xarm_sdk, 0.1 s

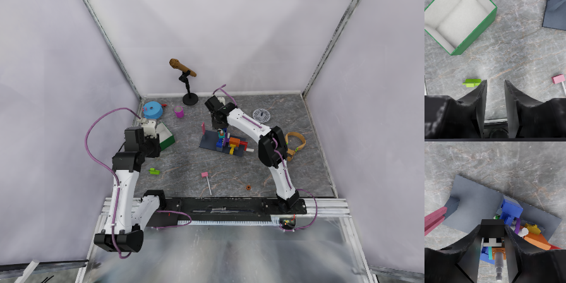R 406 10 129, 52 9 -85, 13 -99 -3, 30. L 216 294 236, 71 -7 -70, -10 -99 -1, 22. Camera -173 0 971, 50 5 -87, 1 -100 -5
right.set_servo_cartesian([406.1, 10.5, 129.0, -178.3, -32.1, 6.6])
right.set_gripper_position(301)
left.set_servo_cartesian([216.1, 294.4, 235.6, -179.3, -45.2, -6.3])
left.set_gripper_position(221)

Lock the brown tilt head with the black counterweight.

right.set_servo_cartesian([396.8, 1.9, 101.7, -181.4, -28.0, 10.5])
right.set_gripper_position(0)
left.set_servo_cartesian([216.1, 294.2, 235.6, -179.3, -45.2, -6.3])
left.set_gripper_position(223)
